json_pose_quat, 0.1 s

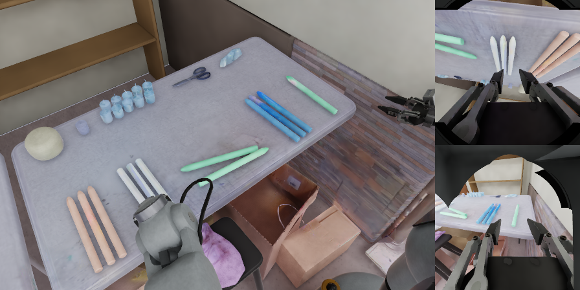R 428 -309 146, 94 28 -20, 27 -96 -3, 58. L 523 473 118, 63 -1 -78, -13 98 -12, 36. Camera 125 513 834, 52 -33 -79, -54 -84 -1
{"right": {"position": [0.428, -0.309, 0.146], "rotation": [0.101, -0.768, -0.097, -0.624], "gripper": 0.058}, "left": {"position": [0.523, 0.473, 0.118], "rotation": [0.331, -0.082, 0.939, -0.034], "gripper": 0.036}}

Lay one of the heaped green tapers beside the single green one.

{"right": {"position": [0.438, -0.278, 0.143], "rotation": [0.119, -0.752, -0.098, -0.641], "gripper": 0.037}, "left": {"rotation": [0.332, -0.081, 0.939, -0.033]}}
